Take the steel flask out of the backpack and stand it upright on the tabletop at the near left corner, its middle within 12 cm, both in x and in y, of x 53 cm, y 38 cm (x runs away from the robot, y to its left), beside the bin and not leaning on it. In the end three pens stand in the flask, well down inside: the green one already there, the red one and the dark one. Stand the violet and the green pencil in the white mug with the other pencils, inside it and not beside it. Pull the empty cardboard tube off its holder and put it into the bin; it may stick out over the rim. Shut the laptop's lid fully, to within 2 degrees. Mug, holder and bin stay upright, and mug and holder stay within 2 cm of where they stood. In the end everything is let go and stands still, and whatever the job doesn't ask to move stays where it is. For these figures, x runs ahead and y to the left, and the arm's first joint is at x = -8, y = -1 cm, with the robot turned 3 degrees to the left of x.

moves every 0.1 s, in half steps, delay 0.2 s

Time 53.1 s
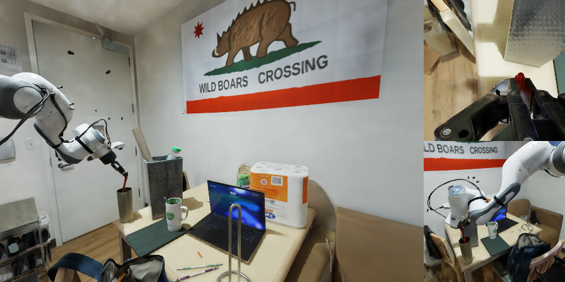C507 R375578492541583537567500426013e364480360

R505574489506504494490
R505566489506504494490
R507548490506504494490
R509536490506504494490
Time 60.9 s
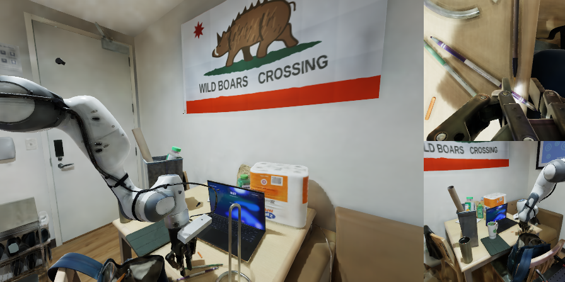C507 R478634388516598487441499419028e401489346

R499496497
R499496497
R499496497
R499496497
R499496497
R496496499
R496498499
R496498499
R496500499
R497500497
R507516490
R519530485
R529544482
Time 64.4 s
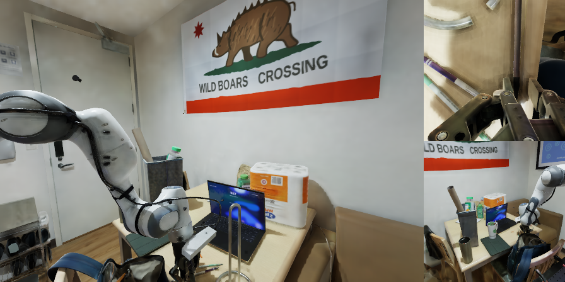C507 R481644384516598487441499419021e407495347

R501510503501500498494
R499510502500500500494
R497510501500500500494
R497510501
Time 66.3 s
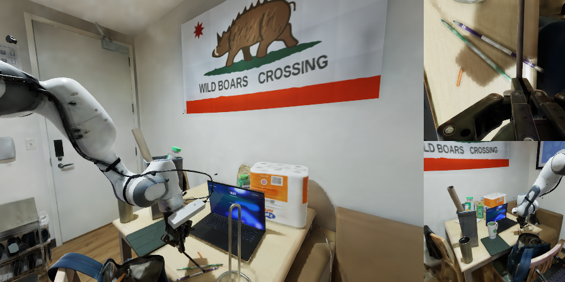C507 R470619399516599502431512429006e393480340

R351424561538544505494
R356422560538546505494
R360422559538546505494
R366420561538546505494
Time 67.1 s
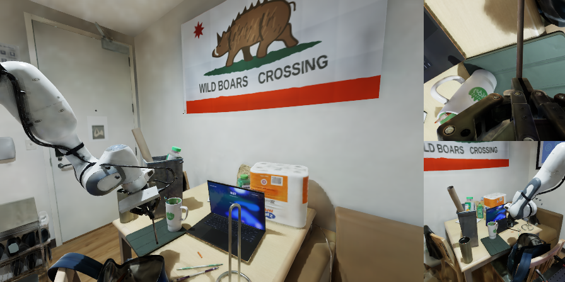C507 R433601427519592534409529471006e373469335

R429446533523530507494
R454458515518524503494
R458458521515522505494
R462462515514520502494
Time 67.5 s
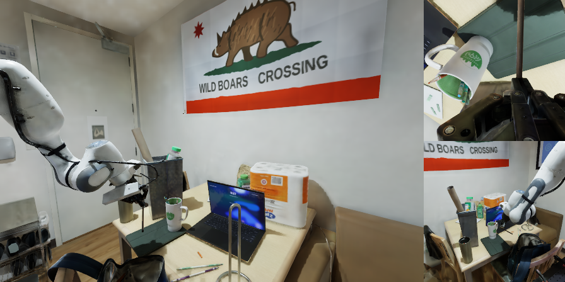C507 R420593438522587545405529490006e367468334

R465466510513520500494
R465462518513520500494
R469460526515524500494
R475460526515524498494
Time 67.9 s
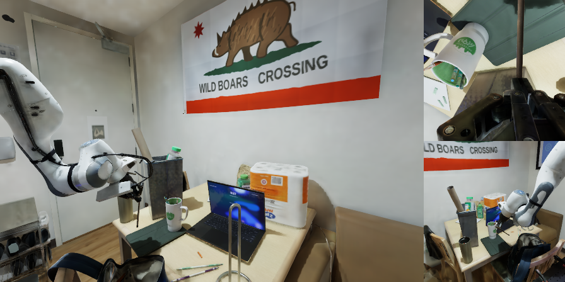C507 R414590442524584549404528498006e367468334

R468454542519528500494
R475454547519528500494
R465440573525536499494
R453428597532542499494
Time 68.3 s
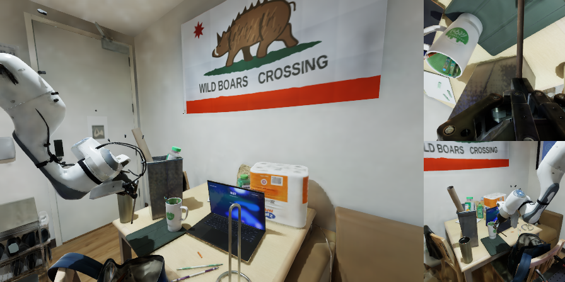C507 R408587446526581553404526506006e366468334

R444420614538544499494
R436416625540546500494
R436416627542546500494
R438418625542544500494
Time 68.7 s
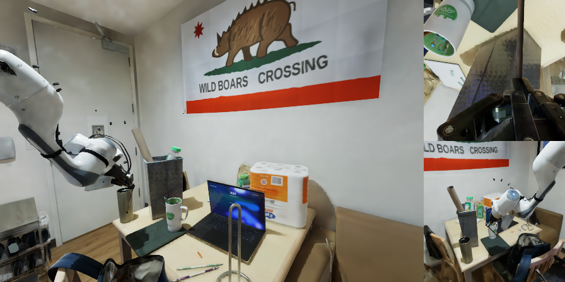C507 R399579459535574558406523527006e363468336

R438420625542544500494
R441420624542544500494
R441422624541544502494
R441426624542546505494
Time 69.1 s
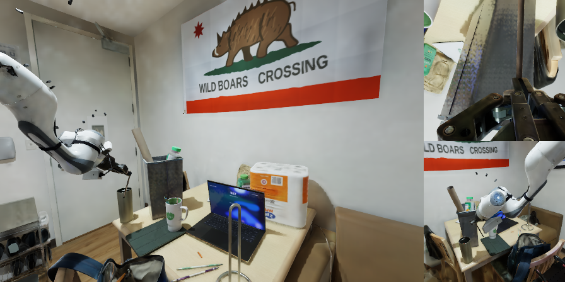C507 R388567477547562563414515549006e358469341

R456480593532536506494
R474534563522526505494
R492576531511518504494
R507588513506512500494
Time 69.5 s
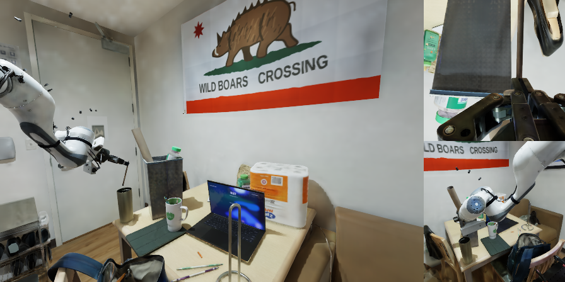C507 R379559492557551565423505564006e354472348

R507582504507508498494
R504574501507506498494
R500568500507506498494
R498566499507506498494
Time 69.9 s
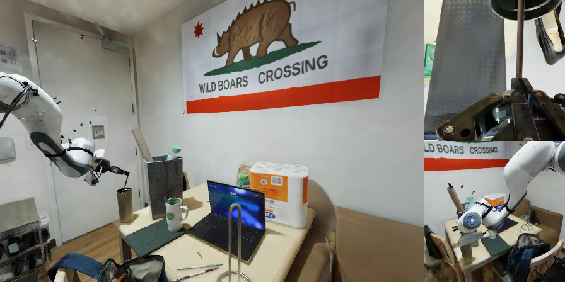C507 R377574494559551563426501568006e354478358

R498560499508506496494
R498554499508506496494
R499538502508504496494
R501524504507504498494
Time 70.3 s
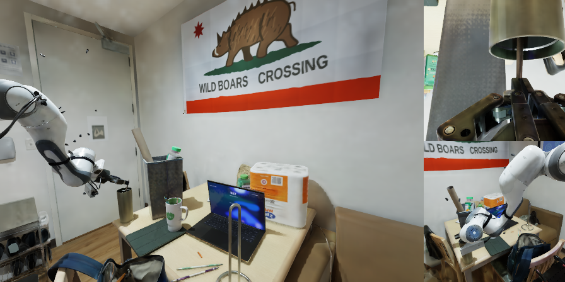C507 R376589493559551562427501568006e353482364

R502510507507504498494
R505502506507504498494
R505494506508504496494
R505490506508504496494
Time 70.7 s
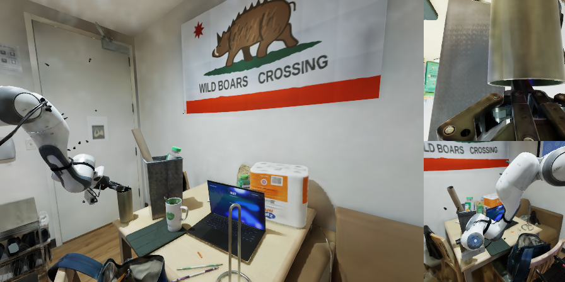C507 R375597492559552562427501568006e353485368

R505484506508504496494
R505482506508504496494
R505480506507504498514
R505478506505504497512
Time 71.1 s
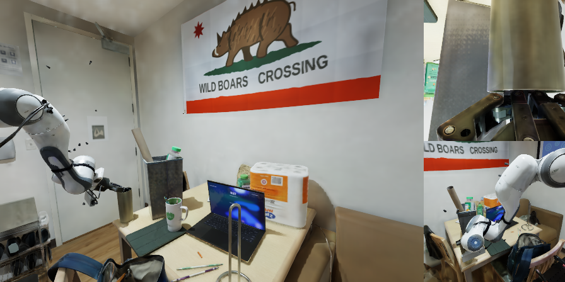C507 R375599492559551562427501568006e352486369

R503482503505502497511
R500486500
R499492497
R499494496
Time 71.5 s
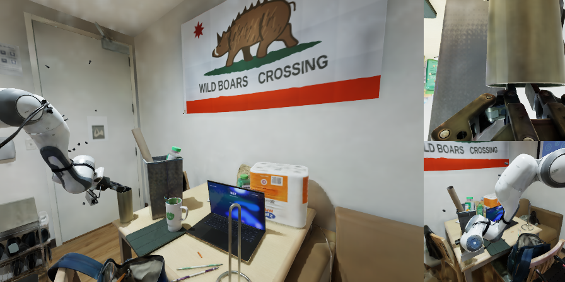C507 R375597494561549563428500569018e352486369

R501496496
R502496494
R502496494
R502496494
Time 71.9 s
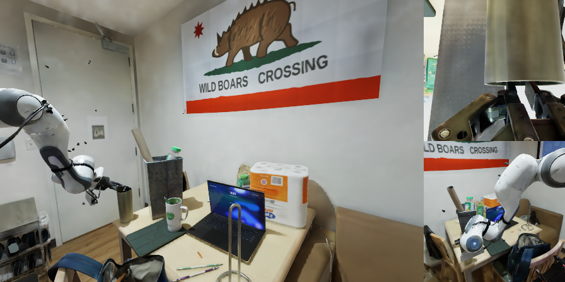C507 R375597494561548563428500570018e352486369

R502498494
R502498494
R502500494
R502502494
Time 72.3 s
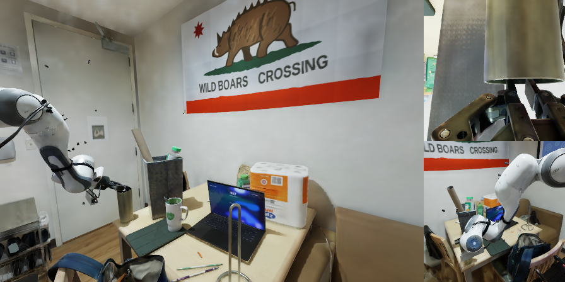C507 R375596494561548563428500569018e352486369

R502502494
hold
hold
hold
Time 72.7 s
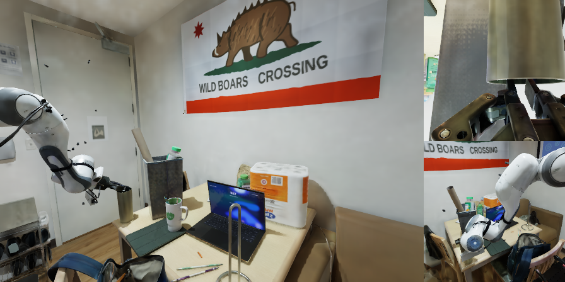C507 R375596493561548563428500570018e352486368

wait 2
R499490502
R499480502
R506462494
R515448486497502501500
R540464458493508510500
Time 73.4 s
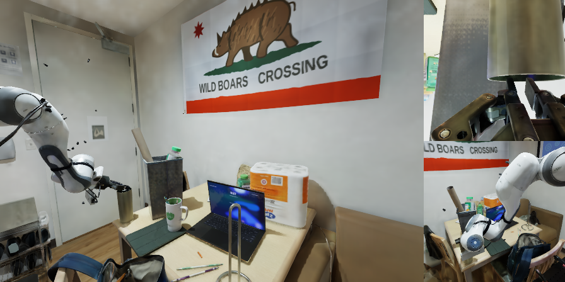C507 R376595493561548563428500570018e353485367

R563484432486512517500
R585512409482516524500
R598532394482518526500
R601542389481520528500
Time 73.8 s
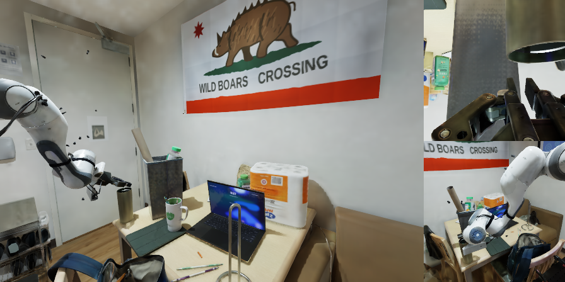C507 R382590488562551560431497573018e355481363

R599544388481520528500
R596544392483518528505
R595540395483518528505
R597540396483518528505
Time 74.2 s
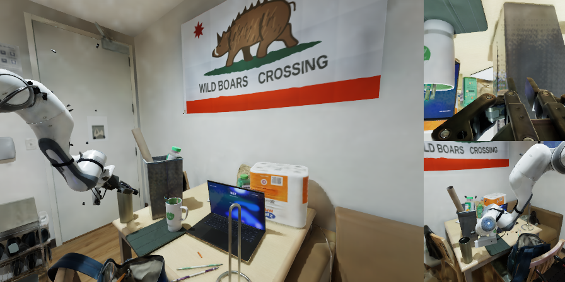C507 R399596473560562550440494580019e361477357

R596538398485518529500
R596538400485518529500
R597538402487518529500
R597538404487518529500
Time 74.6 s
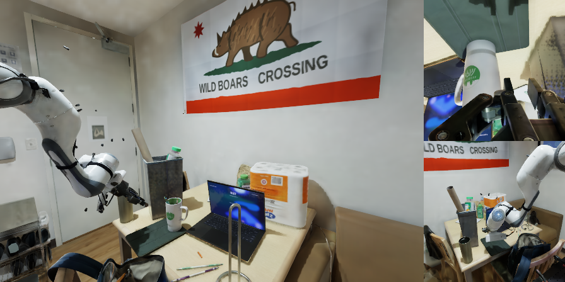C507 R415603456556574538450493586024e367476353

R599538405487518527500
R600538407487518527500
R599540409487516527500
R601544412487516527505
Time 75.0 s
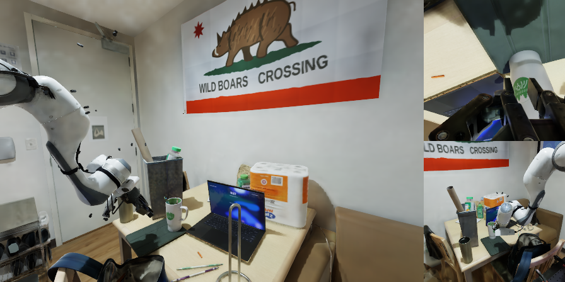C507 R430609440549583527461493592024e374476349

R604548413489516528505
R604552415490516526505
R603554419492516527500
R605554419492516527500
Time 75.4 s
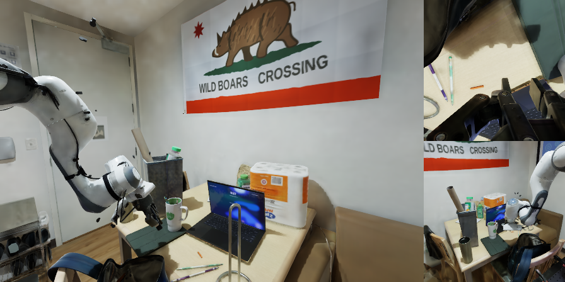C507 R446614423540591515473496596029e381476346

R606556420489516528500
R601558431488514526500
R592560445488514524500
R567566473493508517500
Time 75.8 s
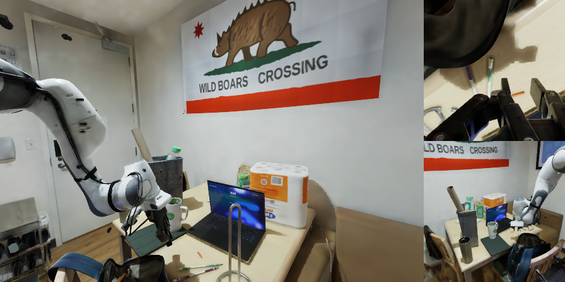C507 R460620407528596507483498599031e390479342

R548570494496504511500
R529564509498500508500
R520554517
R521536519
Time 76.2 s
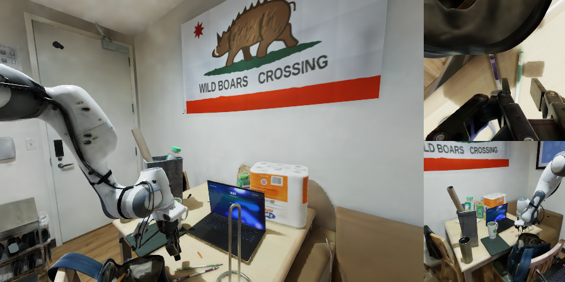C507 R468628399522598502489500599031e398483340

R522522517
R522514517
R522512517
R520512517
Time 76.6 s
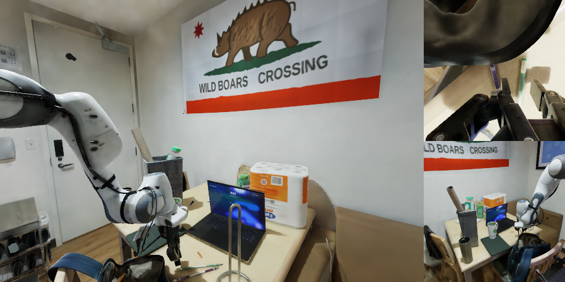C507 R468632399520598501489501599031e401486342

R521512515
R517512514
R512512508
R507508504
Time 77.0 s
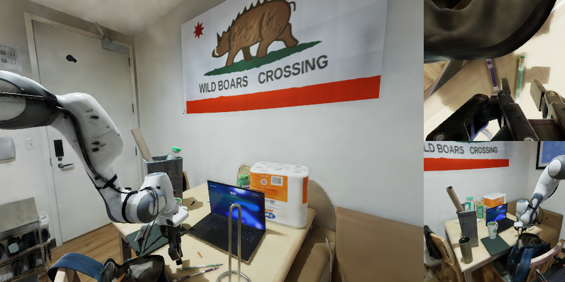C507 R470632400520598502488500599031e401487342

R504502501
hold
R499496497
R499496496
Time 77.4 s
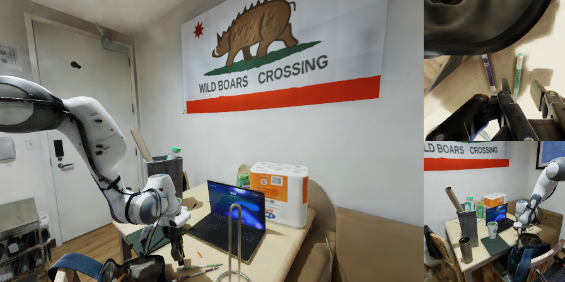C507 R471634402520598502488500599031e403489344

R497496497
R497496497
R497496497
R497496497
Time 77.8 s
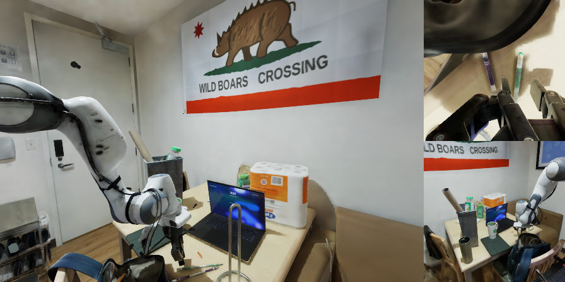C507 R471634402520598502488500599031e403489344

R497496497
R497496497
R497496497
R497496497
R497496497
R497496497
R497496497
R497498497
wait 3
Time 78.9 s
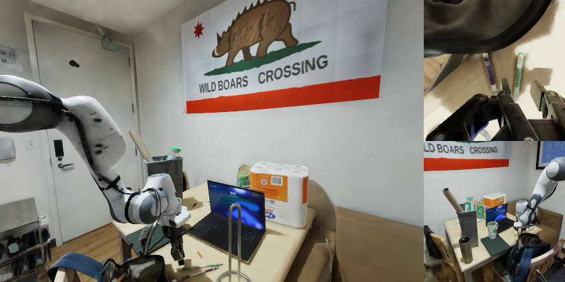C507 R471633401520598502488501599031e402488343

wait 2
R498516506
R496532511
R495546515
R496556520
R499558518
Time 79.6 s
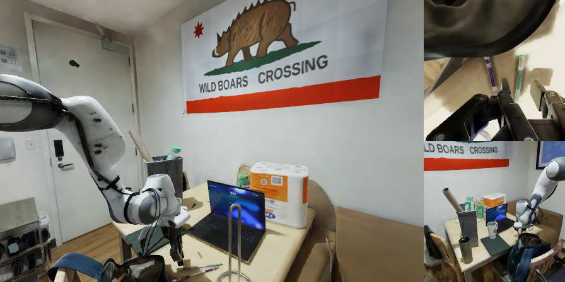C507 R470634401520598502488501599031e402488344

R505554516
R510546516
R514538517
R516530517
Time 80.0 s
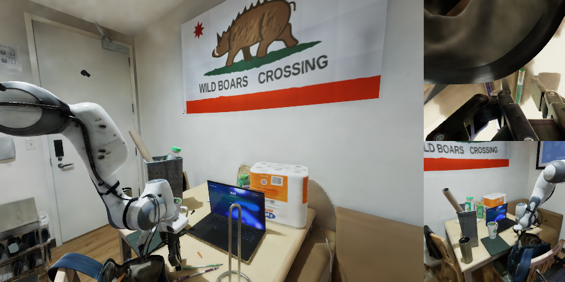C507 R468640401519598502486501599031e403491346

R516526517
R516524517
R514524515
R514522515
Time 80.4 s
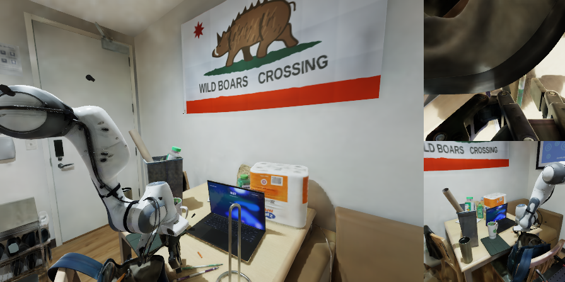C507 R468641401519598502487501599031e404492347

R514522515
R514520517
R512520516
R510518514
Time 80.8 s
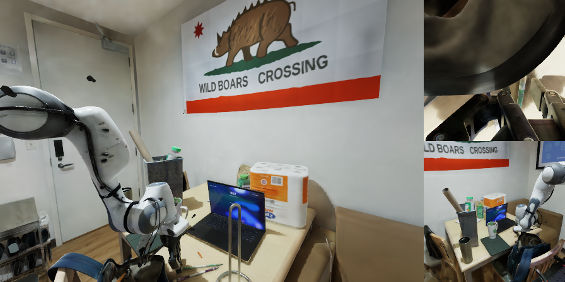C507 R468642401519598502487501599031e404493348

R508514509
R507508504
R502506501
R499506497
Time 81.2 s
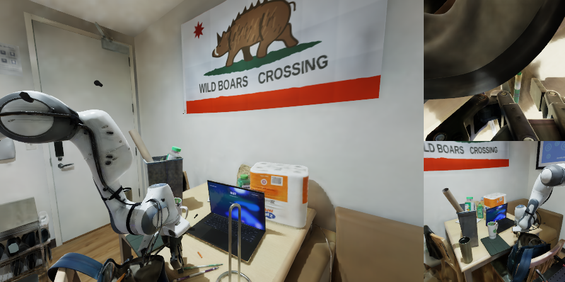C507 R470644403520598502488500599031e405495349

R497506497
R497506497
R497506495500500500470
R497508491500500500470
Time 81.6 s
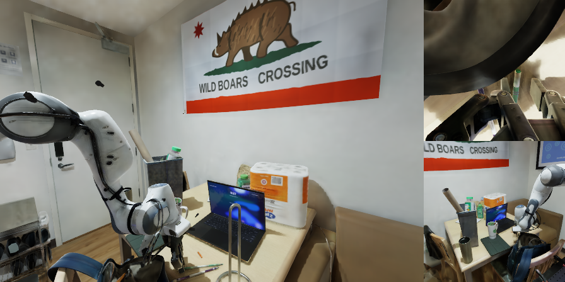C507 R470644404520598502488500599031e405495349

R496508492500500500473
R492504493499500502482
R489502496501500503492
R487498496501500503495
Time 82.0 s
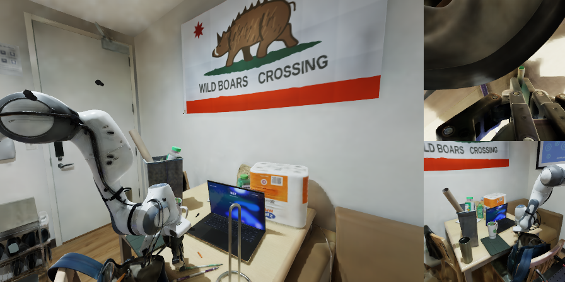C507 R471644403521598502488501599009e405495349

R487498496501500503495
R487498496501500503495e502502501
R487498496e502502501
R487498496e502502501
R487498496e502502501
R487498496e502502501
R487486496
R487476496
R487444496
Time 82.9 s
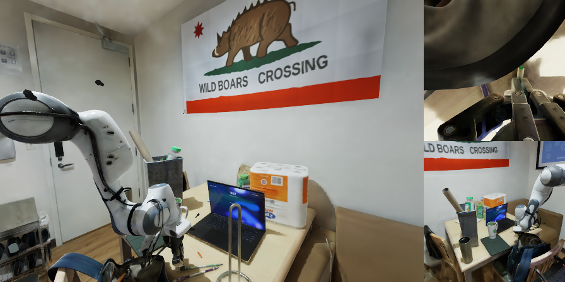C507 R471644403521598502488500599005e405495349

R486410498
R482370505
R478342504
R467330511502508520495
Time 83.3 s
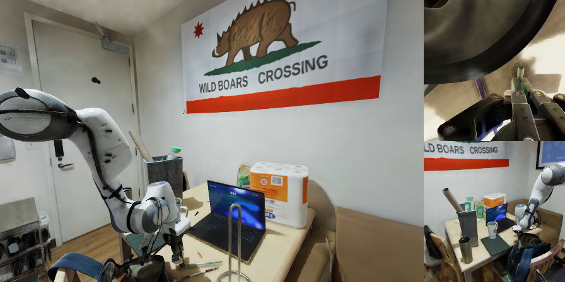C507 R471640405521598504489498599005e404493347

R457330516510518535495
R448338526517524547495
R448346534521526553495
R445354550523526555495
